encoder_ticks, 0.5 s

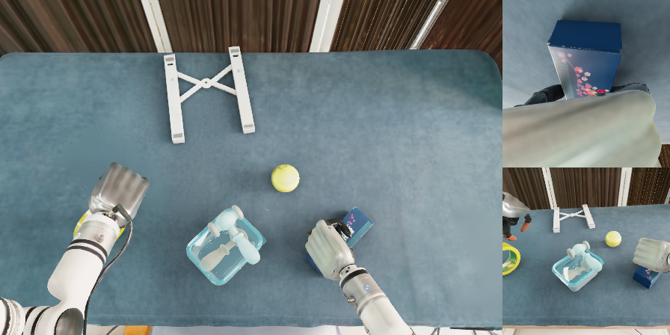R joints 47 -88 -4 -93 -48 61 -98, 400 -241 33, 26 -46 -85, 74 66 -13, 55, tips 4 97 122, -3 141 140, -16 90 98, -25 93 73, -49 92 72. L joints -87 -71 15 -110 6 64 57, 464 200 137, 14 26 -96, 95 -29 6, 37, tips -25 88 123, -16 121 153, 4 76 101, 21 83 94, 39 86 86. Camera 224 -33 866, 40 -2 -92, -3 -100 1
2586,1050,2003,988,1498,2739,929,55,4,97,122,-3,141,140,-16,90,98,-25,93,73,-49,92,72,1060,1244,2222,800,2117,2778,2698,37,-25,88,123,-16,121,153,4,76,101,21,83,94,39,86,86

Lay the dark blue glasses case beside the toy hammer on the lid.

2586,1050,2003,988,1498,2739,929,10,4,97,122,-3,141,140,-16,90,98,-25,93,73,-49,92,72,1069,1232,2224,813,2119,2783,2696,44,-25,88,122,-16,120,153,4,76,101,21,83,94,39,86,86
